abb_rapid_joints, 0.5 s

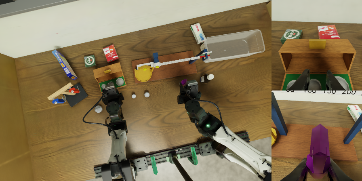R joints 34 82 42 5 32 15, 374 -114 168, 87 -6 -50, -4 -100 7, 24. L joints -3 101 38 41 -5 -3, 458 247 120, 93 6 -37, 6 -100 0, 17. Camera 330 135 935, 9 -1 -100, -22 -97 -1
T_ROB_R: MoveAbsJ [33.6,81.7,41.7,5.4,32.0,14.7], vmax, fine, tool0;
T_ROB_R: g_MoveTo 24.0;
T_ROB_L: MoveAbsJ [-2.9,100.7,37.5,41.5,-5.3,-3.1], vmax, fine, tool0;
T_ROB_L: g_MoveTo 17.3;

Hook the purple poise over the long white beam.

T_ROB_R: MoveAbsJ [39.0,95.3,55.3,7.9,35.9,19.1], vmax, fine, tool0;
T_ROB_R: g_MoveTo 0.0;
T_ROB_L: g_MoveTo 16.8;
